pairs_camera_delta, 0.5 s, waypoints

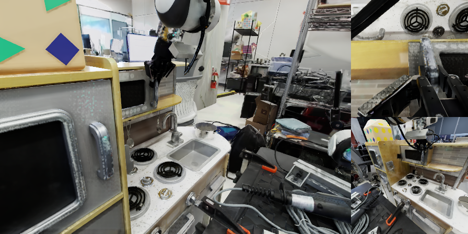R -79 -125 645, -33 77 55, -63 25 -73, 19. Camera 473, 4 -93 -36

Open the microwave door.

position x=+28 y=+12 z=-31 rotation rx=-0.5 ry=+8.2 rz=+3.1 grip=-19
